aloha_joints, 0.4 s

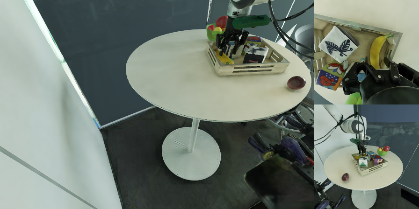R joints -5 28 2 -106 0 134 16, 640 -35 60, -1 1 -100, 30 95 1, 65. Camera 138 565 427, 67 -26 -70, -43 -90 -7
[-0.094, 0.489, 0.040, -1.858, -0.004, 2.337, 0.273, 0.73]

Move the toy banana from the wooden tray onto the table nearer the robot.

[-0.090, 0.513, 0.038, -1.882, -0.024, 2.389, 0.255, 0.73]
